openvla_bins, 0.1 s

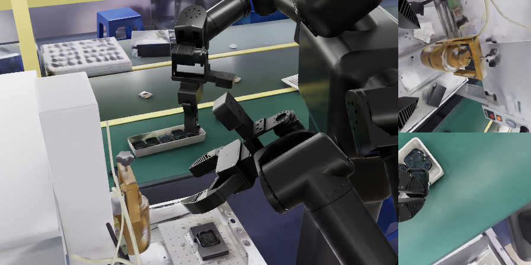R -23 -10 1381, 1 87 50, -24 48 -84, 6. L -30 111 855, -81 43 40, 14 -52 84, 94. Camera 765, 0 -86 -51

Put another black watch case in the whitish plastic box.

117 128 129 128 103 113 0 128 128 128 128 128 128 255
